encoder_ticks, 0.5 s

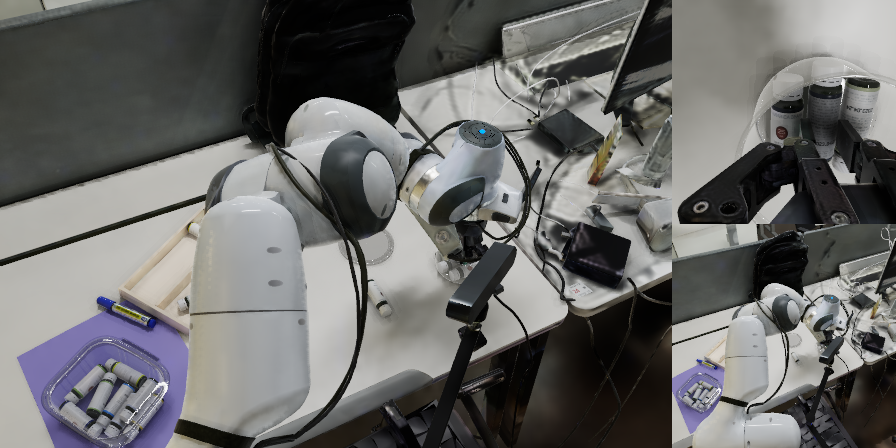R joints -24 59 -33 -92 44 142 12, 411 -572 34, 4 -10 -99, 100 -3 4, 20. Camera -171 6 1002, 59 -30 -75, -44 -90 0
1772,2716,1672,1006,2552,3666,2188,20

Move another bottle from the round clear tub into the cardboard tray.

1773,2748,1677,1013,2556,3670,2186,21
